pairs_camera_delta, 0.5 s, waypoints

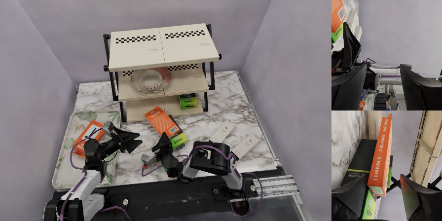R -11 144 966, -42 -68 61, -7 -64 -76, 57. L -126 122 826, 80 -50 32, -7 -61 -79, 59. Camera 962, -2 -55 -83

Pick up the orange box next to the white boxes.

R: position x=-8 y=-8 z=+19 rotation rx=-0.2 ry=+0.6 rz=-1.3 grip=-1 | L: position x=+0 y=+0 z=+0 grip=+1
